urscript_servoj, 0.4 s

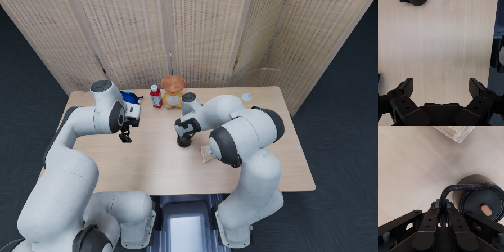R joints 21 16 3 -133 -10 150 123, 480 -41 89, 4 -6 -100, -70 71 -7, 7. L joints 1 -40 1 -153 0 113 46, 333 260 319, 1 -2 -100, -100 -2 -1, 85. Camera -91 -22 1100, 50 0 -86, -1 -100 0
servoj([0.3676, 0.2793, 0.0539, -2.3282, -0.1659, 2.6127, 2.1433]) # right
rq_move(234) # right
servoj([0.0129, -0.7063, 0.0183, -2.6685, -0.0050, 1.9658, 0.8033]) # left
rq_move(0) # left

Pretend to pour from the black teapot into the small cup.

servoj([0.5848, 0.1532, -0.0723, -2.3750, -0.6042, 2.5265, 2.6029]) # right
rq_move(254) # right
